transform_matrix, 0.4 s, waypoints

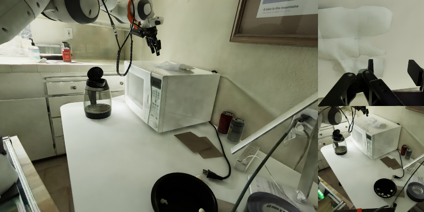R 851 209 383, 45 3 -89, 23 96 15, 57. Camera 46 -537 444, 71 60 -36, 67 -74 9
matrix: -0.862 0.230 0.452 0.851 0.271 0.962 0.027 0.209 -0.429 0.146 -0.891 0.383; gripper: 0.057

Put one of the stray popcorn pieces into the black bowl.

matrix: -0.888 0.281 0.365 0.814 0.283 0.958 -0.049 0.081 -0.363 0.060 -0.930 0.390; gripper: 0.056
